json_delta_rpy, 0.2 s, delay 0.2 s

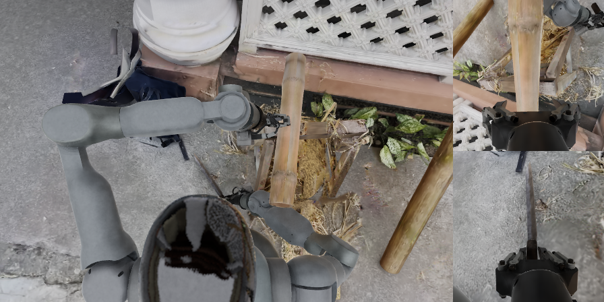R 358 -10 19, 22 53 -82, 53 -77 -35, 25. L 474 -170 589, 32 -50 -80, 11 86 -50, 95. Camera 28 -25 1428, 38 1 -92, 5 -100 1

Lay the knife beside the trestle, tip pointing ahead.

{"right": {"position": {"x": 26.7, "y": -5.7, "z": 0.3}, "rotation": {"roll": -1.0, "pitch": -0.7, "yaw": -7.6}, "grip": 0.00}}
